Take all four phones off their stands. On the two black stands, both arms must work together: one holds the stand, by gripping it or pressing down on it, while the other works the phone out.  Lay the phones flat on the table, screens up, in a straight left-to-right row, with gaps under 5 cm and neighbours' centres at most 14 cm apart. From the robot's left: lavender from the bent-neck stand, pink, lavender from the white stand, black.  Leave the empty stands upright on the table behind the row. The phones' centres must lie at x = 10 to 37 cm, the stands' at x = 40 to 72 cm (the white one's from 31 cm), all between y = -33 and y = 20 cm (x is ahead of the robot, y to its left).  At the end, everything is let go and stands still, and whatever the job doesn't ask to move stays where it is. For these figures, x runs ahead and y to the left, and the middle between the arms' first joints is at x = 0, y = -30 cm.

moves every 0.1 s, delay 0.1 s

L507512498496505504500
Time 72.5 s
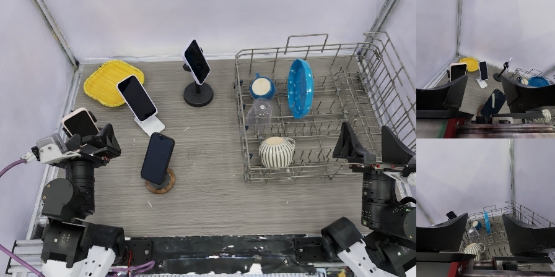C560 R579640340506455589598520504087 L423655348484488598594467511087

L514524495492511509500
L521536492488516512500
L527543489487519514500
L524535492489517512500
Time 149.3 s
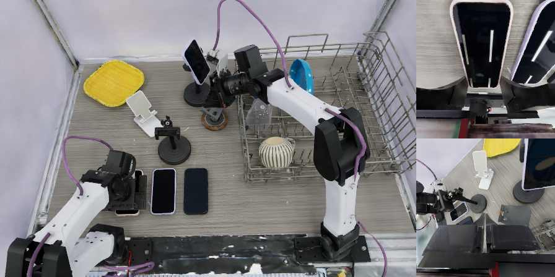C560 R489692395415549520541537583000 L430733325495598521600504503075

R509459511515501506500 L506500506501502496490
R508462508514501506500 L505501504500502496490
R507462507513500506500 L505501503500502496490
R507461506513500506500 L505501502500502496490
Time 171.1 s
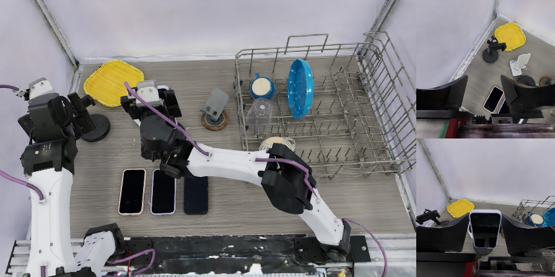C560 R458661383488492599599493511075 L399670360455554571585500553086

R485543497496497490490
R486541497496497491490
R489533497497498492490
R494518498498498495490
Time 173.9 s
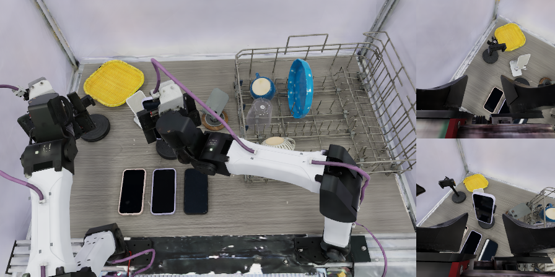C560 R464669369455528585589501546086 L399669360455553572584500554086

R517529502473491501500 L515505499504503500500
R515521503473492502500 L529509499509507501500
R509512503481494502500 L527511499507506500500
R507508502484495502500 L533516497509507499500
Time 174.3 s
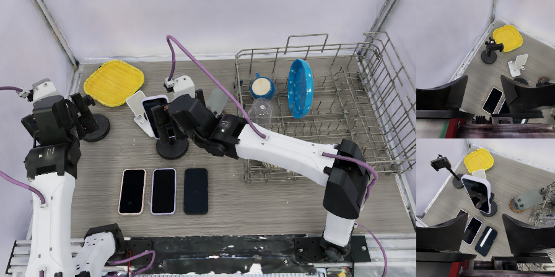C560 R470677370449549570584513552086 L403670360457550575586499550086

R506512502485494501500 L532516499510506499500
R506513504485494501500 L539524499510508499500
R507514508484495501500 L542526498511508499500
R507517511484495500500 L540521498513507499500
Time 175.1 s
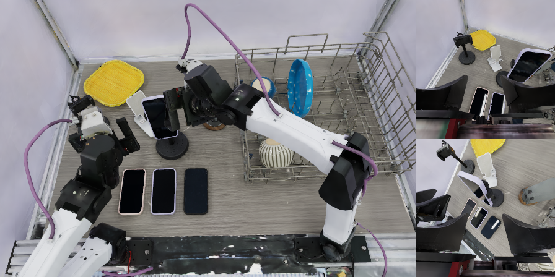C560 R474677371439564546577534554086 L428679359476529593596491528086

R507530509482492497500 L539513499516505497500
R508529510483491497500 L540512499516505497500
R508529509483490498500 L540512499516506497500
R506528507488492497500 L527509500511503498500
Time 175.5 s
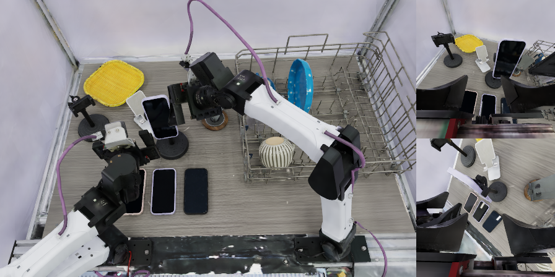C560 R476680372436571530573544552086 L442683359486515598598486516086

R508530507487491497500 L527510499512504498500
R509530508487490498500 L529510497513505498500
R510529511487489499500 L534515495513508499500
R515535513483488500500 L528521502512508500500
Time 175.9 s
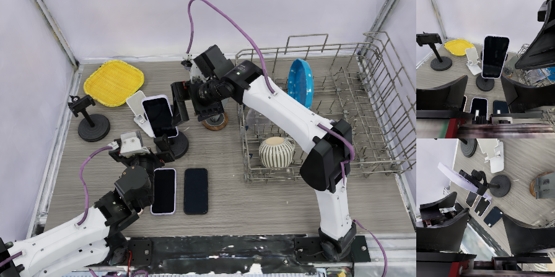C560 R477682373434574516570551551086 L453687359491504600598483509086

R518538512481487501500 L518518510513506497500
R514534508484489501500 L509508510511504496500
R515536505484488502500 L505497504510505495500
R514533503484488503500 L503485498509505494500
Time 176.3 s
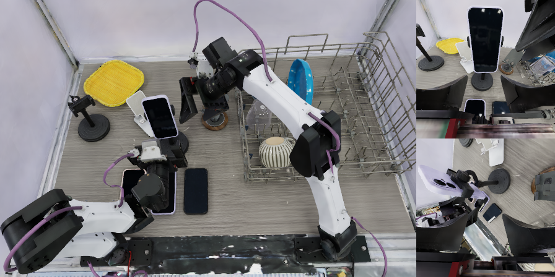C560 R482688377433574500566560546086 L458697363494499600599487506086

R512530505486488504500 L502486496507505495500
R513531504486490504500 L501498495502505500500
R514530503487492503500 L501505495500505503500
R513526502489493503500 L501507496499504504500
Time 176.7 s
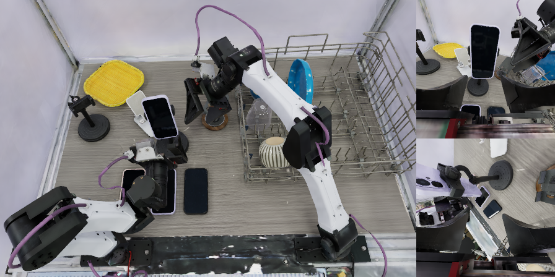C560 R484693378431571485560567543086 L459692363495491600598479503086

R510523503491494504500 L501507498498503504500
R509524503492494504500 L502506499498501503500
R509525504492495503500 L501505500
R509525505493495503500 L500505500
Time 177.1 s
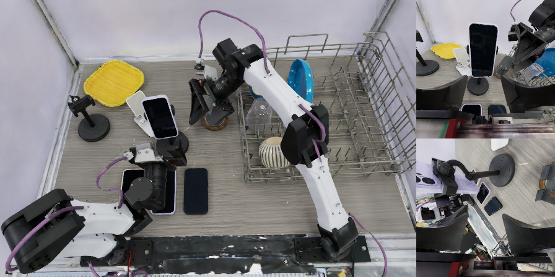C560 R486694378429567478556572540086 L459692362498491600598480500086

R508523504494496502500 L499505500
R507521503495497501500 L500504500
R505518503496497501500 L500503500
R504518504497498501500
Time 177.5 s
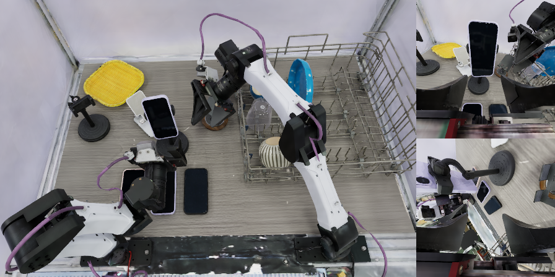C560 R487696378429565474554575539086 L459693362498492600598482500086

R504519505498498501500
R505521504497498500500
R505520503497498500500
R504518502497499499500
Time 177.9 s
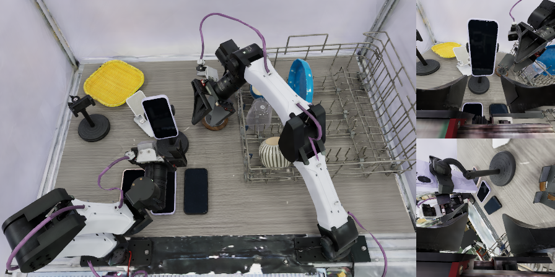C560 R487697379428564473553575539086 L459694362499493600598483500086

R502510500
hold
R499496499
R498495500
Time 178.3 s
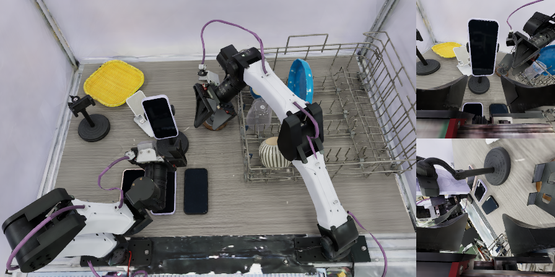C560 R489702379429564470554576537086 L459694362498493600598483501086

R499495500
R499495500
R499495500
R499495500
R499496501
R500496501
R500496501
R500496500
R500496500
R500496500
R500496500
R500496500
R500496500
R495501500502500501460
R490507500503500501460
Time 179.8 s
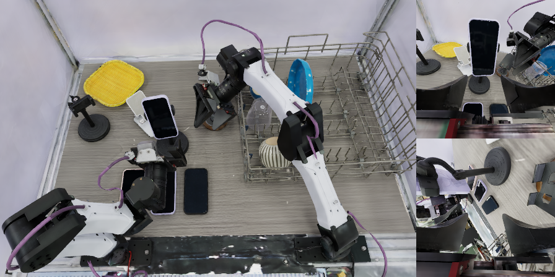C560 R489702379429564471553576537081 L459694362498493600598483501086

R482517499505499502460
R473527498507498503460
R464534497509497503460
R459536498511496504473
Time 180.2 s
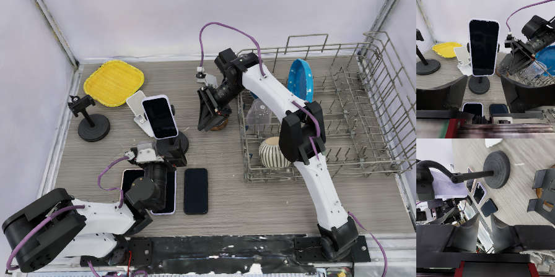C560 R485706379428564472552576539016 L459694362498493600598482501086

R465529502511497504495
R467530505511498504500
R469535506511499503500
R473535505509500501500
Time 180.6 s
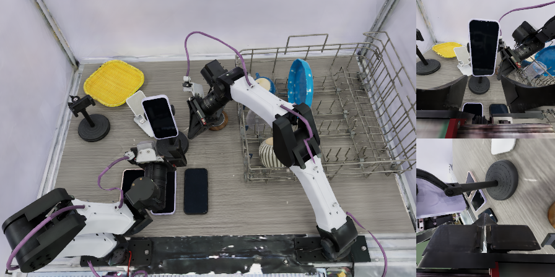C560 R475713377425561474545576547000 L459694362498493600598482501086

R471534502509499500500 L503502508499499502500
R468531501509499500500 L506505516498496504500
R476537502507500499500 L507505519498496504500
R485545502503501497500 L507501519499496502500
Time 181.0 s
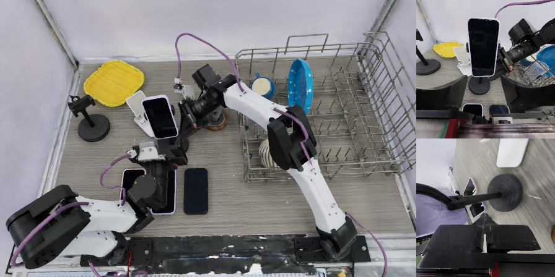C560 R467714376422559478540573555000 L460695365496495600599484503086

R494552502500501496500 L502501515499496502500
R499555503499502495500 L500496514500496500500
R504557503499503491500 L499499514500496501500
R508556504499503489500 L498502513499496502500
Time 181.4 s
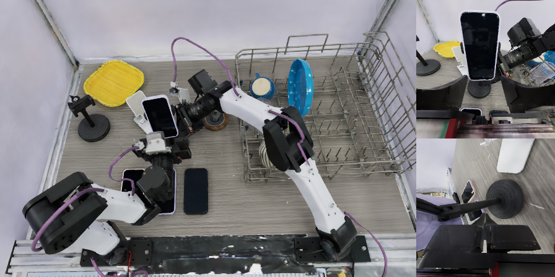C560 R465719376422558479539572557000 L461697369492497600599487507086

R509553505500504488500 L498502512499497502500
R510552504500503489500 L499499510500497501500
R511549503500503489500 L499499509
R510548503500503490500 L500500507499499501500
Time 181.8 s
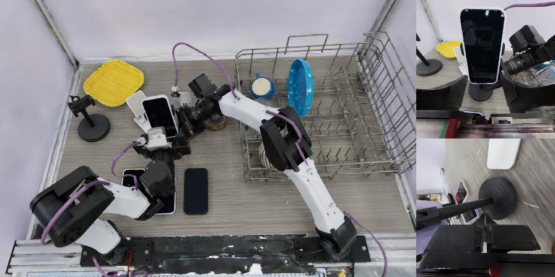C560 R466725377424562481543570556000 L460698373489498599599488511086

R510547503500502490500 L500499507
R510546503499502490500 L501498507500499501500
R510546502499502491500 L502499507
R510545502500502491500 L501502506
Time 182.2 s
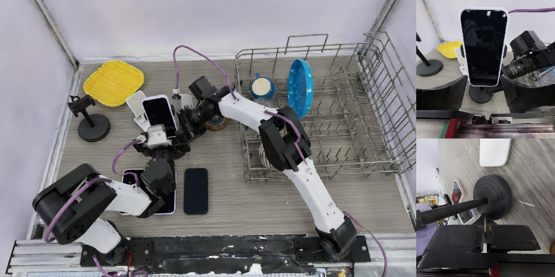C560 R467728377426565482547569556000 L459698374487498599598488513086

R510542502500501491500 L501501505
R509541502500501491500 L502499504
R510541502500501491500 L503498503
R509541501500501491500 L503497503
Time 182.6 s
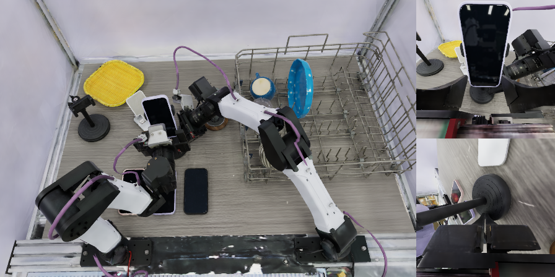C560 R467729377426565482547569556000 L458699375486499599598490514086

R509541501500501491500 L503497502
R509541501500501491500 L504497502
R509540501500501492500 L504497502
R509539501499501492500 L503498502
R509539501499501492500
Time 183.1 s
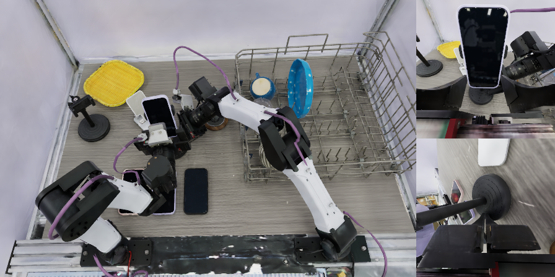C560 R467729377426565482547569556000 L459698376486498599598489513086

R509539501499501492500
R509539501500501492500
R509539501500501492500
R509539501500501492500 L499501499499499501460
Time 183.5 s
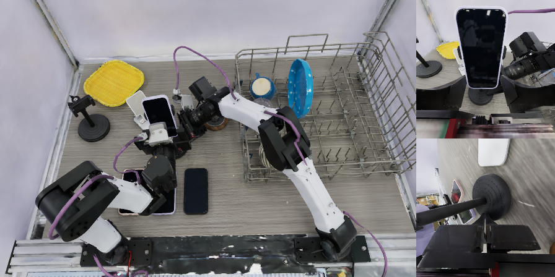C560 R467729377426565482546569556000 L459698376487498599599489513086

R509539501500501492500 L499501500499499500460
R509539501500501492500 L500501500499499500460
R509539501500501491500 L500501500499499500460
R509539501500501491500 L500501499499499500460
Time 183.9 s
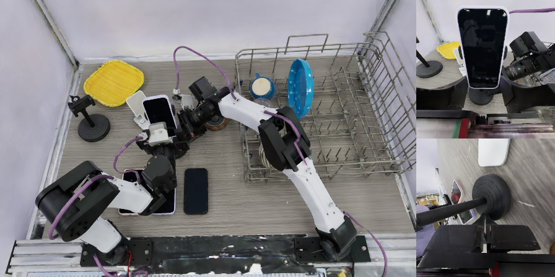C560 R467729378426565482546569556000 L459698376487498599599490513075

R509539501500501491500
R510539501500501491500
R510539501500501491500 L498504497494500500490
R510539501500501491500 L498507494489501501490
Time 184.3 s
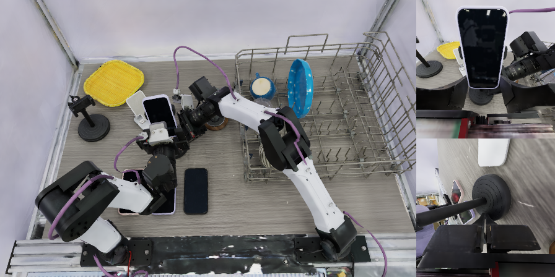C560 R467729378426565482546569556000 L459698376487498599599490513075

R510539501500501491500 L498506490484502501490
R510539500500501491500 L498504488482502501490
R510539501500501491500 L498502487481502500490
R510539501500501491500 L499500487481502500490
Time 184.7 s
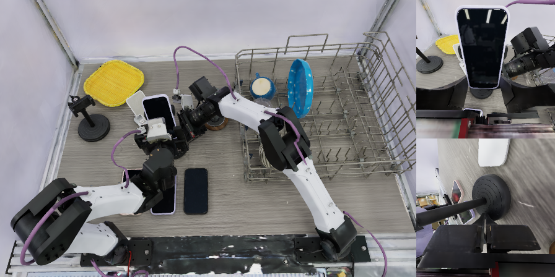C560 R467729378426564481546569556000 L459697374488512599599490513076

R510539501500501491500 L500499488481502499490
R510539501500502491500 L500497488481503498490
R510539501500502491500 L500496488482503498490
R510539501500502491500 L501495488482503497490
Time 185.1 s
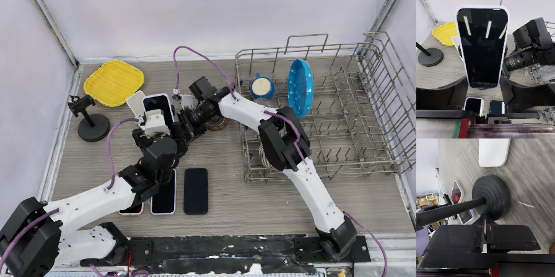C560 R467729378426564481546569556000 L459696371490530595599491513075

R510540500499502491500 L501494488482503497490
R510539500499502491500 L502493489482503497490
R510539500499502491500 L502490491484503497490
R511540500499502491500 L502488493485502496490
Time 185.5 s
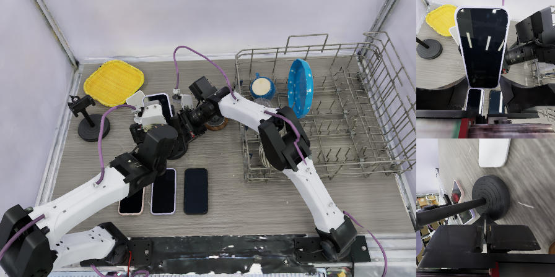C560 R467729378426564482546569556000 L459694368493547588599491513075

R511539500499502490500 L503490496491501497490
R511540500499502490500 L503492499496501497490
R510539500499502490500 L503494501
R511539500499502490500 L502494503
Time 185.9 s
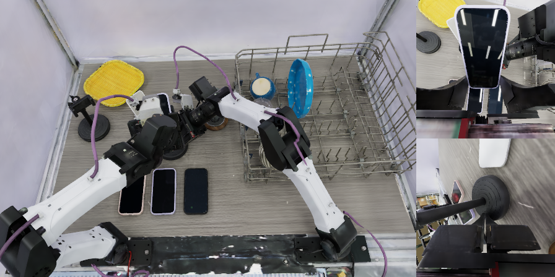C560 R466729378425564482546569556000 L459692366495557582599491513075

R511539500499502490500 L503494502
R511539500499502490500 L503494502
R511539500499502490500 L503494503
R511539500499502490500 L503495503
R511539500499502490500 L503495503
R511539500499502490500 L503495502
R511539500499502490500 L503495503
R511539500499502490500 L502495503
R511539500499502490500 L502495503
R511539500499502490500 L503495503
R511539500499502490500 L503495502
R511539500499502490500 L503495502
R511539500499502490500 L502495503
R511539500499502490500 L502495503
R511539500499502490500 L502495503
R511539500499502490500 L502495502
R511539500499502490500 L502496502
R511539500499502490500 L502496502
R511539500499502490500 L502496502
R511539500499502490500 L502496502
R511539500499502490500 L502496502
R511539500499502490500 L501497501501500499514
